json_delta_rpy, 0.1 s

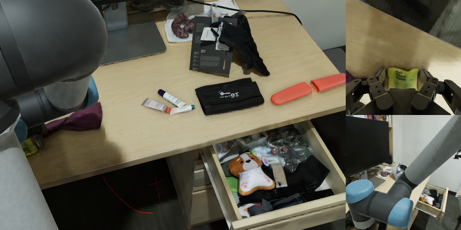R 451 212 15, 0 0 -100, -39 92 0, 74. Camera -194 32 851, 60 -19 -78, -30 -95 0

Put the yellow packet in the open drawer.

{"arm": {"position": {"x": 0.1, "y": -0.4, "z": -1.0}}}
